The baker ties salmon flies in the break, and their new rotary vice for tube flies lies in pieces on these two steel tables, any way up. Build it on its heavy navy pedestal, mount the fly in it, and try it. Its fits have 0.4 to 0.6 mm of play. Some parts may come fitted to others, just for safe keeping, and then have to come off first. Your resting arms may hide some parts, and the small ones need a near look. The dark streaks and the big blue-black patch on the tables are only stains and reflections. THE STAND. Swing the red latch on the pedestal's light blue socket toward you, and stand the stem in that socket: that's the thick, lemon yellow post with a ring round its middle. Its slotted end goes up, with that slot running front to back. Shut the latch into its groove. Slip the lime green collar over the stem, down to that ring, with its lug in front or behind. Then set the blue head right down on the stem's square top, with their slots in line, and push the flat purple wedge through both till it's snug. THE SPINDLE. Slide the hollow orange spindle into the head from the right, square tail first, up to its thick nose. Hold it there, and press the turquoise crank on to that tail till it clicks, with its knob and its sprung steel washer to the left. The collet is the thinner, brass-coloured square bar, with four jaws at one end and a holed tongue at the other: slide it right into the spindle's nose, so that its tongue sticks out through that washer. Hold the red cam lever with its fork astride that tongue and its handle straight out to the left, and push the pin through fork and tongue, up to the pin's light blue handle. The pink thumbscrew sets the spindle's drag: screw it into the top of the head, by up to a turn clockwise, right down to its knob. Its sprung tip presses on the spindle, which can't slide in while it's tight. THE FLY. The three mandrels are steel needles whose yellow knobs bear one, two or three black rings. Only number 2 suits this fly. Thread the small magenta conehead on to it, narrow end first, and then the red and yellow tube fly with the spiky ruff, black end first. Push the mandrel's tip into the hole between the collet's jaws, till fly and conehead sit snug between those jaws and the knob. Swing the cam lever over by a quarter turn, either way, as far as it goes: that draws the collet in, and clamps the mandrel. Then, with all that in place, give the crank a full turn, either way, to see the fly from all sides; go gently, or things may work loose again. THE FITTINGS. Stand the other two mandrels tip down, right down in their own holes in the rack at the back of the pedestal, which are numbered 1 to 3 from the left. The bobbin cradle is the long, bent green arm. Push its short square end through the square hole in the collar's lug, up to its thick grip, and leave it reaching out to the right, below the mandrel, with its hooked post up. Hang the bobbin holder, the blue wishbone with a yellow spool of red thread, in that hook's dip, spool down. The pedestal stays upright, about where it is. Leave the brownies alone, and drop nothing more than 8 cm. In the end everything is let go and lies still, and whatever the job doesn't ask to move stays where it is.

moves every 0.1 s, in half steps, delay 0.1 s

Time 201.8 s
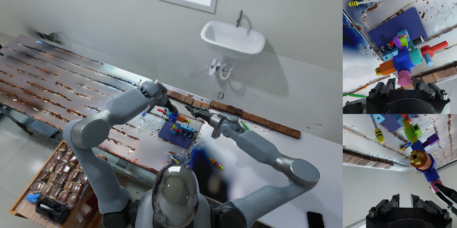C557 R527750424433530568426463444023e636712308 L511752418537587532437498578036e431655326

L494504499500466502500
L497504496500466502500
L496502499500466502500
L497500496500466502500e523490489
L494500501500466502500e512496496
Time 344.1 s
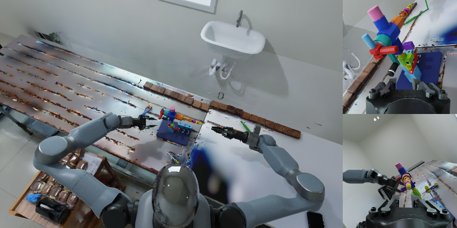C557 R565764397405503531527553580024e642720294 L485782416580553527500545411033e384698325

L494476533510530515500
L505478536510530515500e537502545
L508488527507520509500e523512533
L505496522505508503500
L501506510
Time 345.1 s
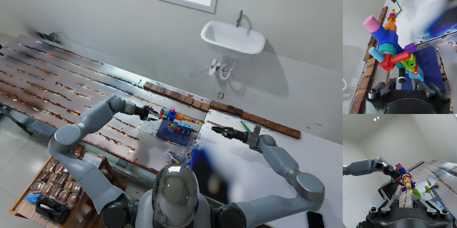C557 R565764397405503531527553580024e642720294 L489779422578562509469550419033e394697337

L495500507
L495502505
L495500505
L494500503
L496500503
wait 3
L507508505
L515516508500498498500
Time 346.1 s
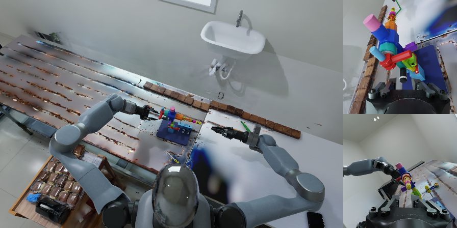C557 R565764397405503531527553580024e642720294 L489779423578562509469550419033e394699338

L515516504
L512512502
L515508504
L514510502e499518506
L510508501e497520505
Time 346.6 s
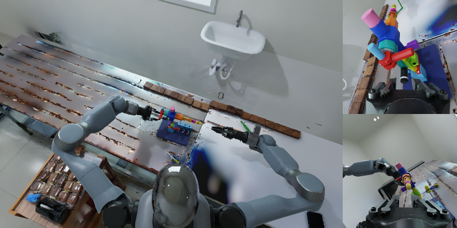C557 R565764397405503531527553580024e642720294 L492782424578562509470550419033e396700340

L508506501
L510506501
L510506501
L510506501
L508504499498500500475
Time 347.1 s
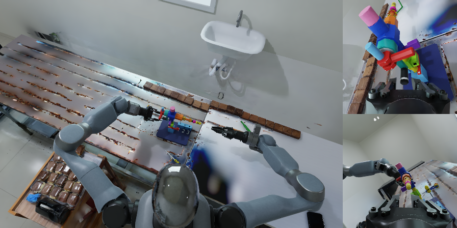C557 R565764397405503531527553580024e642720294 L494784424578562510470550419033e396702341

L506502499500500500475
L504498499500500500482
L502498500500500500490
L502500500500500500490e496508501
L502500500500500500490
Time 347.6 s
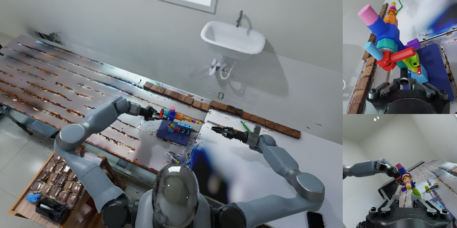C557 R565764397405503531527553580024e642720294 L494784425578562510470550419018e396703341

hold
hold
hold
hold
L495496477
L488492455
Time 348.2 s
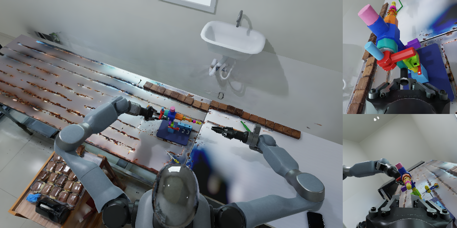C557 R565764397405503531527553580024e642720294 L494784424578562510470550419018e395703340

L484482446
L487476449
L488466455
L488458459
L491452467
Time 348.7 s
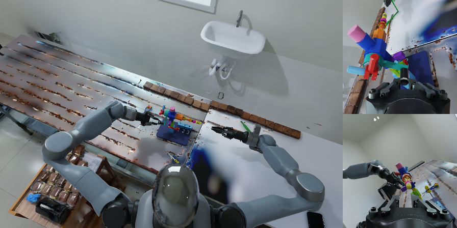C557 R565764397405503531527553580024e642720294 L490778411578562509470550419018e386701330

L494448475
L498444484
L499440492e489498481
L502438502e495498491
L505438509
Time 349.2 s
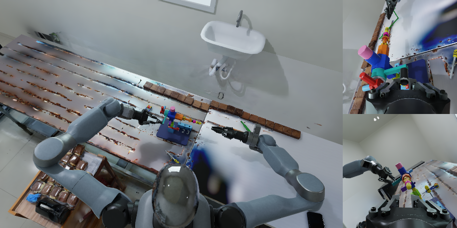C557 R565764397405503531527553580024e642720294 L489765407578562509470550419018e383699324

L509442521
L512444529
L513450539
L514456544
L517468548
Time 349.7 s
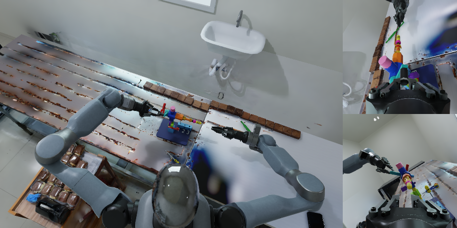C557 R565764397405503531527553580024e642720294 L491753413578562509470550419018e387695327

L515476552
L518486554
L518494556
L516506556
L516514554
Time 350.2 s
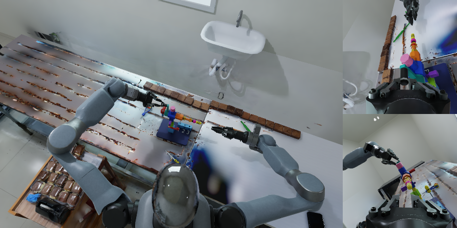C557 R565764397405503531527553580024e642720294 L496749427578562510470550419018e397694337

L515526550
L515532546
L512542541
L509548535
L508552525
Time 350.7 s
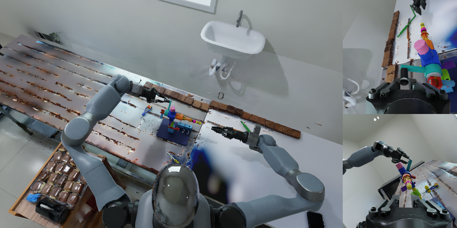C557 R565764397405503531527553580024e642720294 L499756437578562510470550419018e404697346

L504556518
L501558508e502536514
L500560500e495536511
L497556490
L494554483
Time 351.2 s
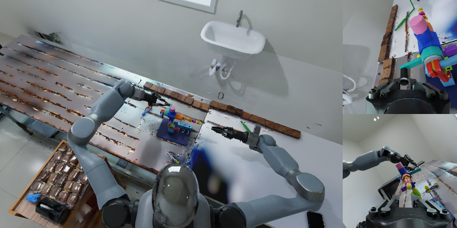C557 R565764397405503531527553580024e642720294 L500772440578562510470550419018e405704349

L492550471
L489550463
L486540456
L485534450
L484522446
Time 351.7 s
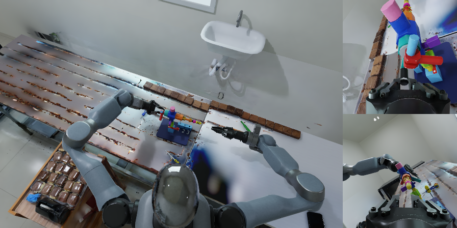C557 R565764397405503531527553580024e642720294 L496782431578562510470550419018e398707345

L484514446e457512464
L484502446e456510460
L484494446
L485482448
L487474449
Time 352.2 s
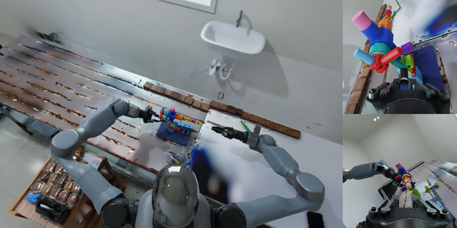C557 R565764397405503531527553580024e642720294 L492783418578562510470550419018e389708335

L488464455
L488460459
L492452469
L494448475
L498442484
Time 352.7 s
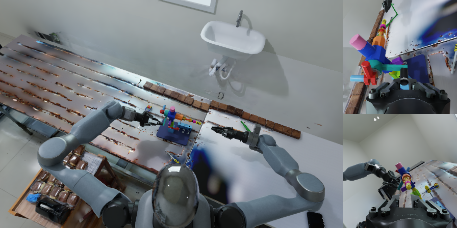C557 R565764397405503531527553580024e642720294 L489774409578562509470550419018e382706327

L499440492
L502460498
L502484500
L500498500
hold
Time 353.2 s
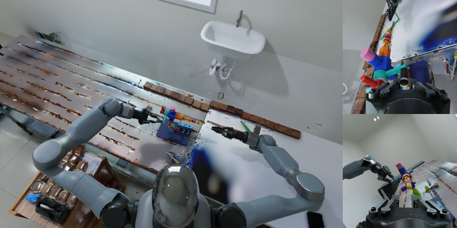C557 R565764397405503531527553580024e642720294 L489766407578562510470550419018e381704323

L500498500500500500514
L500498500500500500512
R482516486498502484505 L477480497500500500510
R462530475494502471505 L453462492
R464512475497498480500 L460466502
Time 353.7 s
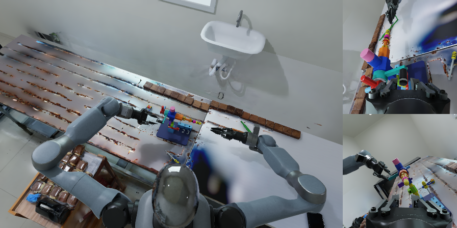C557 R562769395406515532535552578027e642720290 L485762406578562509469549419029e380704322

R460514473497498478500 L484486504
R457532470493500467500
R444528461493498465500
R442528462493498465500
R444528459493498463500
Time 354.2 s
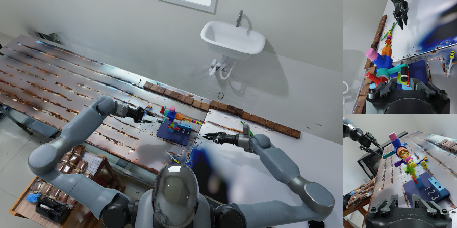C557 R553775389413539531547546575028e643718284 L483761406578562509470550419029e378704319

R442528460493498463500
R442528460493496463500
R440530458493496463500
R442530460495496462500
R444532457493496463500
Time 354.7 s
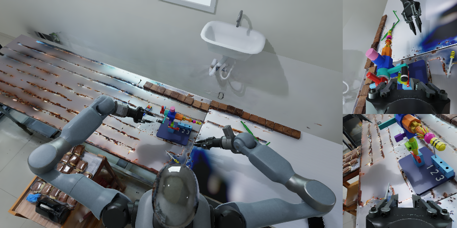C557 R541784381432569527561532572028e642712289 L483760406578562509470550419029e378704319

R444532459493498463500e463426582
R444534459493496463500e444406595
R450536458493496461500
R454536462493498461500
R470520476497496476500e426422565
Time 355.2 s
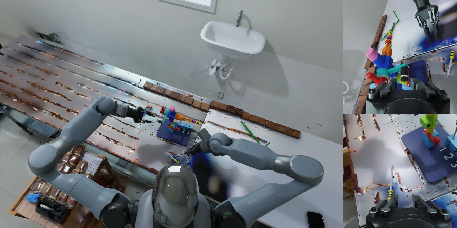C557 R526793370463591520570514570028e628693311 L483760406578562509470550419029e378704319

R473516482497496480500e418418552
R480522485495500477500
R474520485497498478500
R481512495500500486500e415440530
R485512496501500490500e422442519
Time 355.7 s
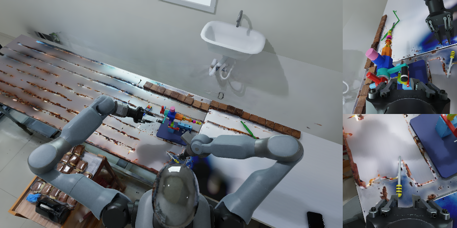C557 R519798365477596516571505571028e608678325 L483760406578562509470550419029e378704319

R494514501501500490500
R494514501499500492500
R494512501e453474509
R494508501499500496500e450468505
R498506502499500494500
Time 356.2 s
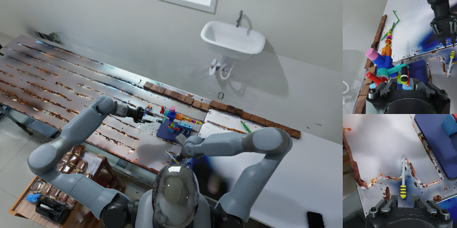C557 R518801365482597515571502571028e596671329 L483760406578562509470550419029e378704319

R494506503
R496508501499500496500
R496508499e464486505
R496504501e472486502
R501500504
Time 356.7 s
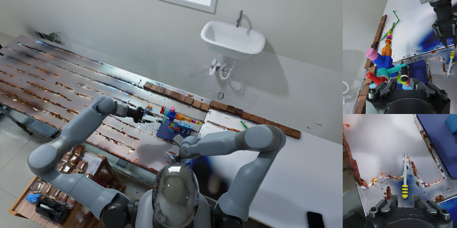C557 R517802364485598514570500571028e589668330 L483760406578562509470550419029e378704319

hold
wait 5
R498514502
R497528505
R498526502
R498520502
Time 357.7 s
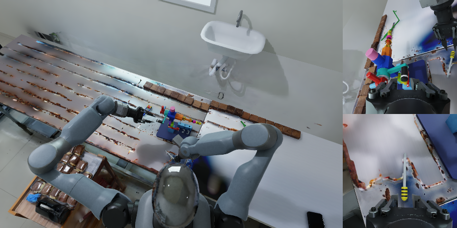C557 R516805365485598515571500571028e586668332 L483760406578562509470550419029e378704319

R499520504
R498520502
R500516502
R500514502
R500514502
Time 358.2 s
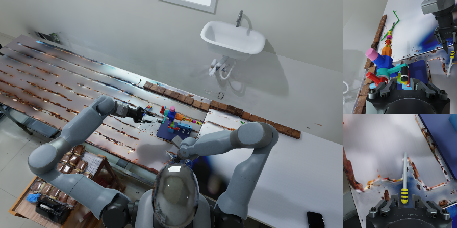C557 R515809366485598515571500571028e585671335 L483760406578562509470550419029e378704319

R498512500e506520513
R500510502e510520513
R498510500
R500506500500502498476
R500502500500500498476
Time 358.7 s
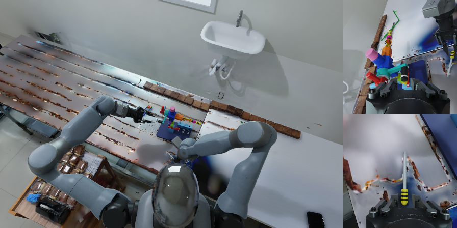C557 R515812366486598515571500571025e586674337 L483760406578562509470550419029e378704319

R498500500500500500484
R498500500500500500492
R498500500500500500492
R500500500500500500492
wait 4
R500468500
R502434502502498500490
R506432513510490499490
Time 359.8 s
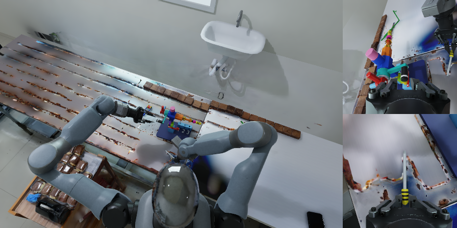C557 R516806366487598515571499571013e586672334 L483760406578562509470550419029e378704319

R514454516513484494490
R525468519519480491490
R532468526525474489490
R536472525525472489490e493460461
R536476525525474489490e486458459
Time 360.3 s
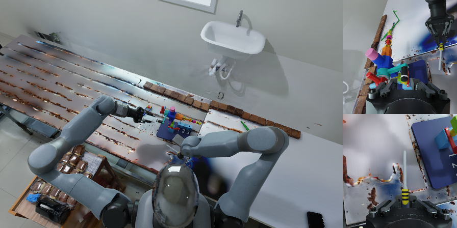C557 R520797372489595529557482580013e590665326 L483760406578562509470550419029e378704319

R538476527524474487490
R536480523524472487490
R536478525525474489490
R538480523525474489490e500476468
R536478525525474489490e496476468
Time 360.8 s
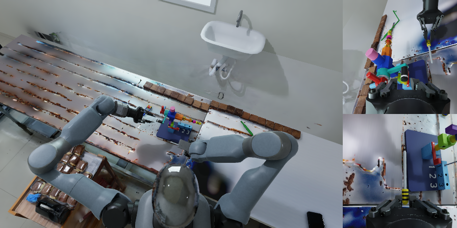C557 R529790380490587548532457584013e591659318 L483760406578562509470550419029e378704319

R538480523522474487490
R538480525522474487490
R538480527524474487490
R538480527525474489490
R538480525525474489490
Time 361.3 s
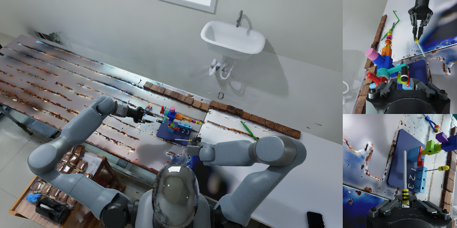C557 R537784388485575564505436577013e592655312 L483760406578562509470550419029e378704319

R538480527525476489490
R538480525525474489490
R538480527525474489490e524506487
R541480531525476489490e527508488
R539478533525476489490
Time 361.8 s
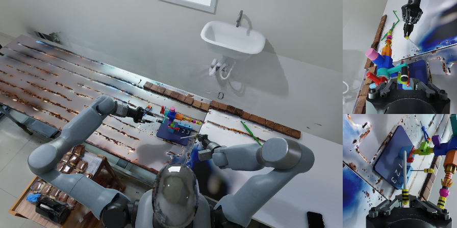C557 R545778395474561575479421557013e596656308 L483760406578562509470550419029e378704319

R539480531523476489490
R527490518513488492490
R525492519513490492490
R517488518515484492490
R525490519513486494490e516512502
